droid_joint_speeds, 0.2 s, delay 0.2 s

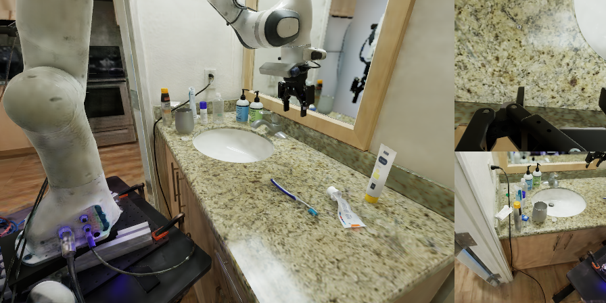R joints -20 17 0 -106 -1 132 -2, 624 -234 179, 13 -7 -99, 33 94 -3, 81. Camera -96 -579 392, 66 61 -43, 68 -73 2

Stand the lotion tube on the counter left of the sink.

[-0.61, 0.09, -0.02, 0.16, 0.02, 0.06, 0.04, 0.07]
